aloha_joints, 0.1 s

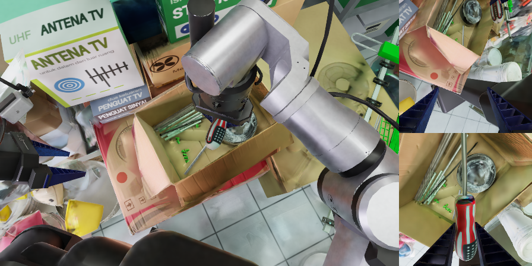R joints -118 -30 71 -67 -107 99 -21, 379 18 196, 5 -2 -100, -2 -100 2, 34. L joints -109 150 -78 -133 148 80 88, 178 266 263, 30 -57 -77, -29 -82 49, 84. Camera 180 -1 764, 27 10 -96, 33 -94 0
[-1.900, 2.610, -1.354, -2.319, 2.587, 1.397, 1.528, 0.81, -2.061, -0.518, 1.240, -1.175, -1.870, 1.736, -0.362, 0.33]

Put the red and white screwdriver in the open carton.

[-1.900, 2.610, -1.354, -2.319, 2.587, 1.397, 1.528, 0.82, -2.012, -0.379, 1.299, -1.159, -1.822, 1.673, -0.361, 0.00]
